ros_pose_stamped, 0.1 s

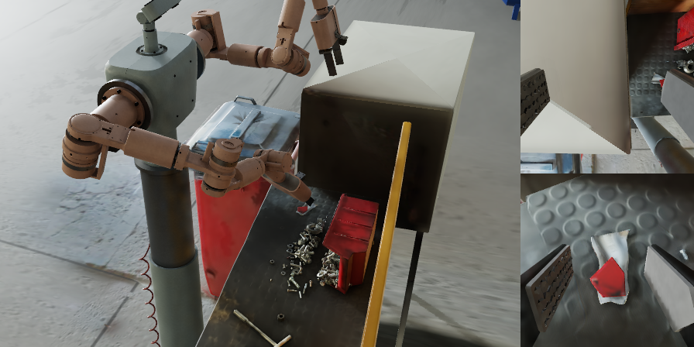R 434 146 51, 27 57 -77, 91 -41 1, 55. L 459 387 430, 31 -1 -95, 0 -100 1, 82. Camera 864 -1478 1296, -28 78 -56, 94 34 0
right_pose: {position: {x: 0.4337, y: 0.1458, z: 0.0515}, orientation: {x: -0.791, y: -0.511, z: -0.286, w: 0.178}}
right_gripper: {position: 0.0547}
left_pose: {position: {x: 0.4594, y: 0.3869, z: 0.4304}, orientation: {x: 0.988, y: -0.001, z: 0.155, w: 0.005}}
left_gripper: {position: 0.0820}

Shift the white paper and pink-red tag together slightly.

right_pose: {position: {x: 0.4343, y: 0.1465, z: 0.0375}, orientation: {x: -0.794, y: -0.508, z: -0.282, w: 0.178}}
right_gripper: {position: 0.0555}
